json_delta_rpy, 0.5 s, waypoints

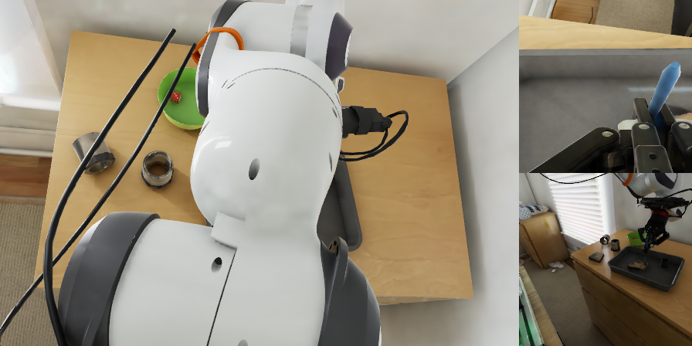R 511 -226 103, -71 -14 -69, -20 98 0, 7. Camera 287 4 850, 32 -20 -93, 4 -97 23

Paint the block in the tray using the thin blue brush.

{"arm": {"position": {"x": 0.2, "y": -0.5, "z": -8.8}, "rotation": {"roll": 0.0, "pitch": 0.1, "yaw": 0.0}, "grip": 0.00}}
